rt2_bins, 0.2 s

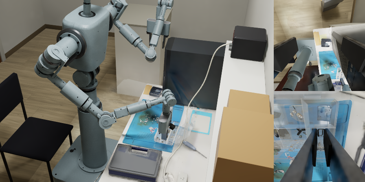R 505 -103 31, 0 0 -100, 0 -100 0, 11. L 267 484 313, -3 -2 -100, 100 -3 -3, 88. Camera 836 -1473 1315, -28 77 -56, 94 34 0

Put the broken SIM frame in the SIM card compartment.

0 128 128 126 128 128 130 186 128 128 128 128 128 128 1
